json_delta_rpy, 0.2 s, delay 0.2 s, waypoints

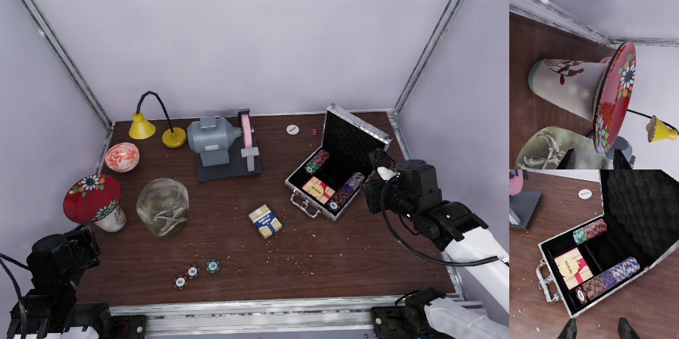R 297 -299 212, 73 20 -66, 27 -96 0, 35. L 214 434 174, 85 21 -48, 47 12 88, 32. Camera -90 -2 882, 56 0 -83, -3 -100 -2

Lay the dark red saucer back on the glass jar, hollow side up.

{"right": {"position": {"x": -0.4, "y": 0.4, "z": 0.3}, "rotation": {"roll": 0.1, "pitch": 0.0, "yaw": 0.2}, "grip": 0.38}, "left": {"position": {"x": 22.1, "y": 2.3, "z": -4.7}, "rotation": {"roll": 0.1, "pitch": -0.5, "yaw": 0.0}, "grip": 0.34}}
